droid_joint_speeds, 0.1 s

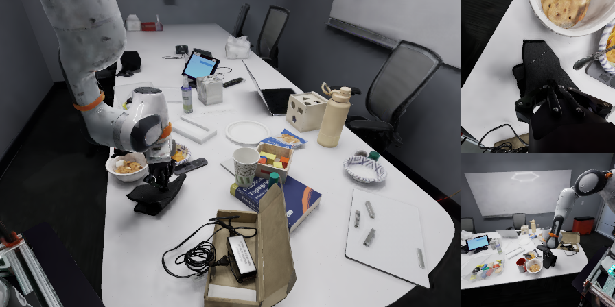R joints 27 37 1 -132 3 170 100, 444 228 36, -1 2 -100, 97 22 0, 9. Camera 125 -336 634, 61 53 -59, 67 -74 3

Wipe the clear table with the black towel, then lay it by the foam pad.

[0.11, -0.14, 0.03, -0.40, 0.08, 0.27, 0.04, 1.00]
